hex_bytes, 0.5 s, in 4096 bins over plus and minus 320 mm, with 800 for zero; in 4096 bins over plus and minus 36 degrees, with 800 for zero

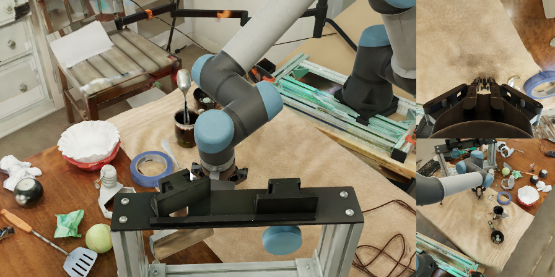R 33 872 820, 8 92 38, -99 1 16, 23. Camera 910, 0 67 75, 100 0 0

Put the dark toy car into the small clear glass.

7FF8007FF800800800FEA
